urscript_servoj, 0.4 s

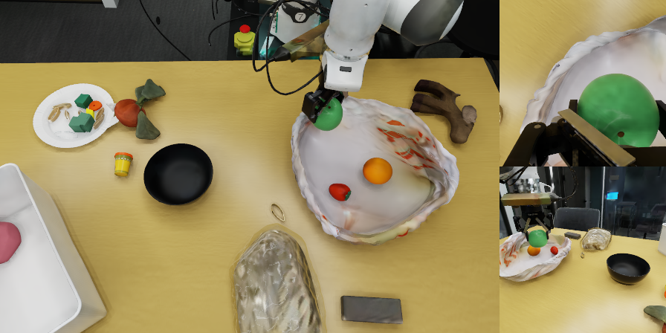R joints -91 -73 77 -130 69 93 -81, 488 35 164, 0 0 -100, -62 79 0, 71. Camera 985 -129 818, -47 -1 -88, -3 100 0
servoj([-1.5823, -1.2826, 1.3474, -2.2624, 1.1990, 1.6227, -1.4080])
rq_move(39)

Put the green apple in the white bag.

servoj([-1.5084, -1.2928, 1.3271, -2.3119, 1.1948, 1.6193, -1.3805])
rq_move(161)
